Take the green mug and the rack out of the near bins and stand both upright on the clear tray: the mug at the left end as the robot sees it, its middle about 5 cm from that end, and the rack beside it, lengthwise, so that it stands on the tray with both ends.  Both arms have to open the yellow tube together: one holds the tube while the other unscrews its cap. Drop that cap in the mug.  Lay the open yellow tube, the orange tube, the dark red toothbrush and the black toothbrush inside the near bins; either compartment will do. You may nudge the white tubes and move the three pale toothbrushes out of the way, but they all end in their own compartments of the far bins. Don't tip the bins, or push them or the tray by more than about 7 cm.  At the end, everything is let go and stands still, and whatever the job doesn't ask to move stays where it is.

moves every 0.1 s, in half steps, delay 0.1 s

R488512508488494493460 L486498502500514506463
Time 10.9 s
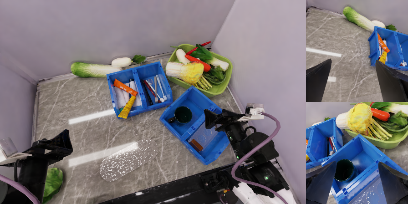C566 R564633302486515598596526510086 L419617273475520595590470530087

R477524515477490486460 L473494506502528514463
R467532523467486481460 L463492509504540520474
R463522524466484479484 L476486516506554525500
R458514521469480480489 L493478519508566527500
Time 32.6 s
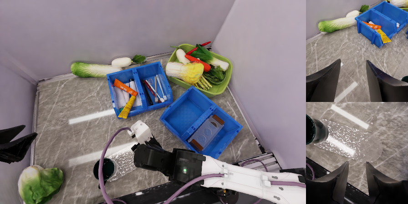C566 R494650265450575543574512566037 L401614277542517589591500457050

R590500529497552497500
R579508526498544494500
R590506527498548494500
R596506527498550494500
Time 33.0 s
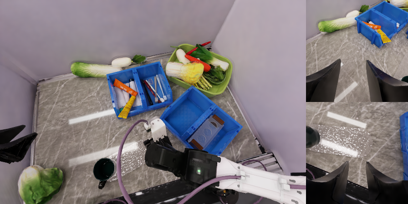C566 R502649267456575549584514553037 L401614277542517589591500457050

R582510523498542492500
R592508527498546494500
R596508527498550494500
R584514523498542492500
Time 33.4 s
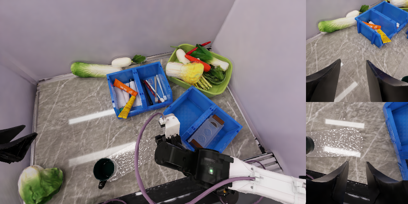C566 R512648269466576555593517534037 L401614277542517589591500457050

R593512524498548492500
R599512524498550492500
R586516520499542490500
R596514521499546490500
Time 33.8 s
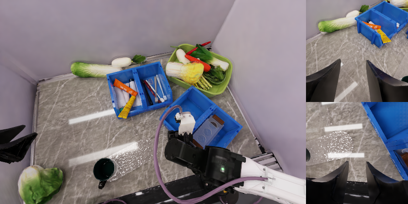C566 R522648272475577559597519516037 L401614277542517589591500457050

R600514520497550490500
R587516519497542490500
R596516519497546489500
R599518518497546490500
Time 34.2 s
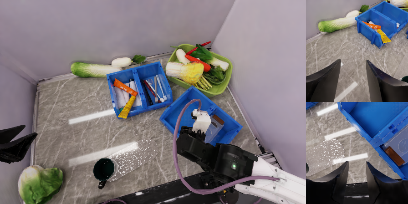C566 R532648274486578560598521497037 L401614277542517589591500457050

R586518514498540488500
R596518513497544489500
R600516513497546489500
R587518511497538489500
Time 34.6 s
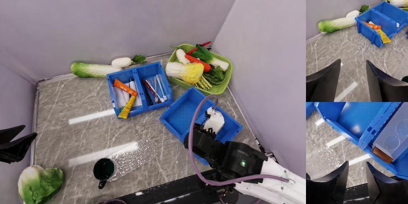C566 R541649277496580561595522478037 L401614277542517589591500457050

R595518511496542487500
R597518508494544487500
R584518508494536487500
R588518507492538488500
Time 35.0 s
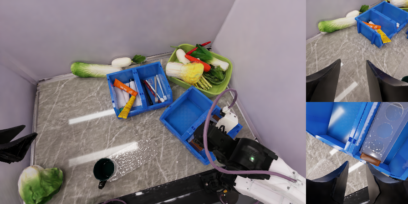C566 R554650280510581558587522455037 L401614277542517589591500457050

R580516501493532490500
R578518501493534490500
R561518494491524490500
R550518491491518490500
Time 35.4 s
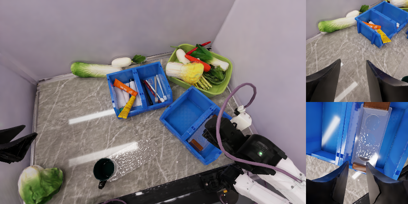C566 R563650282518581556579522443037 L401614277542517589591500457050

R543516491489516491500
R546516492489518491500
R543516491489516491500
R538516488489512491500
